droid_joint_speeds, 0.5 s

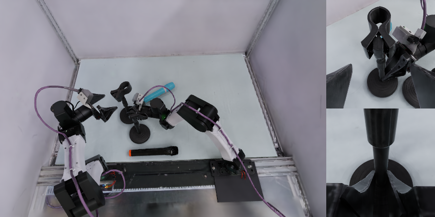R joints 52 135 67 61 -21 0, 312 192 50, 29 95 -10, 96 -29 -3, 17. L joints 24 50 27 10 70 11, 268 253 225, 68 -73 -6, -73 -68 2, 86. Camera -181 15 937, 49 -1 -87, -4 -100 -1

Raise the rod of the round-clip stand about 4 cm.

[0.00, 0.09, 0.02, 0.02, -0.01, 0.00, 1.00, 0.00, 0.00, 0.00, 0.00, 0.00, 0.00, 0.00]
